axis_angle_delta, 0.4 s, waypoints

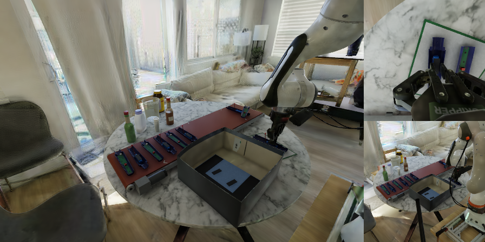R 390 -242 34, 0 0 -100, -1 100 0, 20. Camera 118 510 510, 71 -53 -46, -60 -80 -3

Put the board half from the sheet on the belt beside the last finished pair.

position: 0.6 1.2 4.0; rotation: -0.70 -0.69 0.17 0.5; gripper: 2.5
